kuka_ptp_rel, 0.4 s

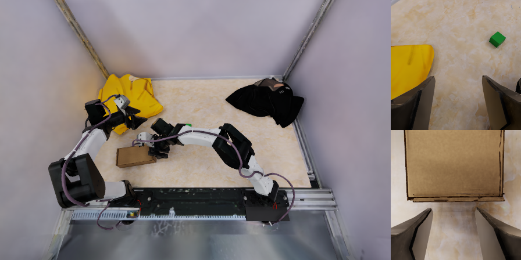R joints 61 130 98 -21 -25 -30, 220 198 34, -11 68 -72, 99 15 -1, 55. L joints 17 78 45 0 62 29, 357 261 174, 62 -74 -27, -76 -65 2, 60. Camera -111 -19 855, 49 3 -87, 0 -100 -3

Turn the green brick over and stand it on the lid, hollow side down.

R: PTP_REL {A1 -6.88, A2 -4.11, A3 6.05, A4 -17.14, A5 1.98, A6 -4.00}
R: GRIP(55.7)
L: GRIP(60.4)
